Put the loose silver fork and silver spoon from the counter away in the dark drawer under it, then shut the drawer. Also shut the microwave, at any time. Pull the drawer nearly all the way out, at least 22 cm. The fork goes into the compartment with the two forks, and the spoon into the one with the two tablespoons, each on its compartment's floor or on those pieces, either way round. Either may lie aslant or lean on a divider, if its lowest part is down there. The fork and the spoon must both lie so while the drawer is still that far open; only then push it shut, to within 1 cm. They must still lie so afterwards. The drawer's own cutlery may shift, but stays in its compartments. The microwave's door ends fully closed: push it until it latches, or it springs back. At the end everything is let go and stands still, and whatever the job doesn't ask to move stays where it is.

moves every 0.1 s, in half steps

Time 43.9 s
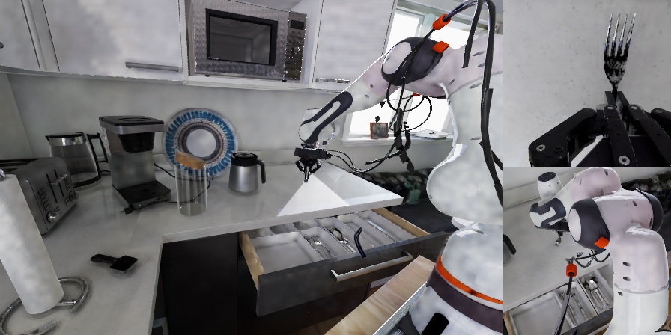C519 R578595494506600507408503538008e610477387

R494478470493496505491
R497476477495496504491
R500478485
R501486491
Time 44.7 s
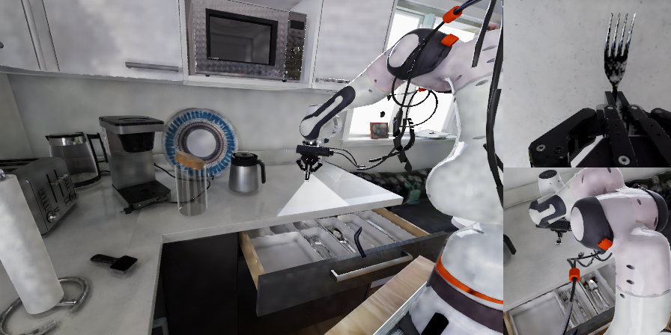C519 R577591490504600505407502536008e611474385

R499504507
R499504507
R499504507
R499504507
R499504507
R499504507
R501504478498494501491
R503502446498486501491
R507502419496480502491
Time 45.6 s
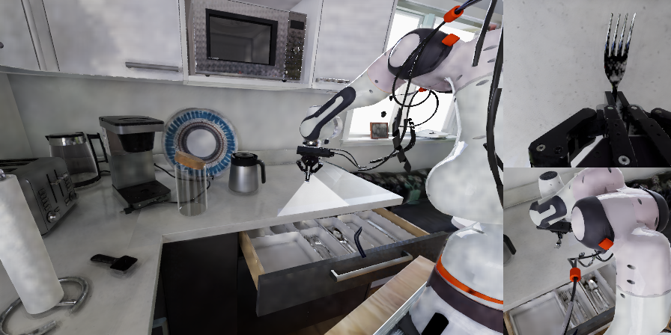C519 R577593488503600504406502533008e611473384

R508496427498484501491
R514486414497484499491
R514482405499480498491
R515482392497478499491
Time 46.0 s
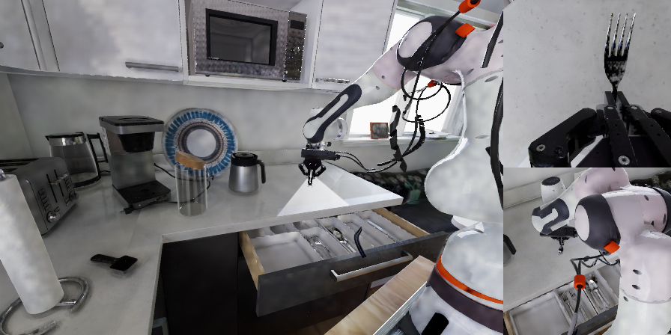C519 R578594478502600501403502524008e613469380

R515484413499482498491
R518484410499482498491
R519484405500480500491
R518486395500478500491
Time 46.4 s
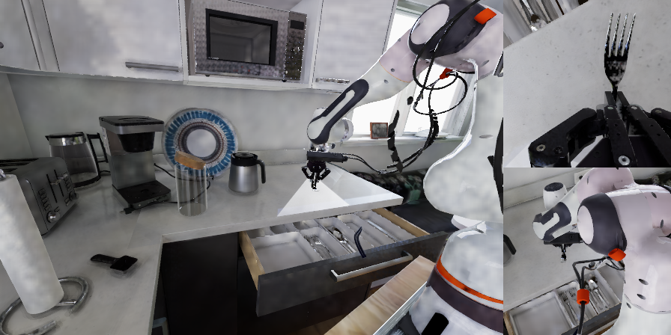C519 R579594466501600499401502515008e613463373

R517484417501484497491
R519484412501482497491
R518482408501480497491
R519484396499478498491
